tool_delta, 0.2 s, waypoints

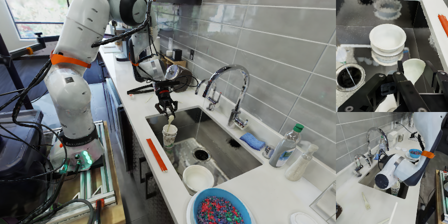R 43 527 745, 32 54 -78, -92 -3 -40, 36. Camera 774, 3 55 83, 100 -5 0

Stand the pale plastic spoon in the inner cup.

R460486516504499502464
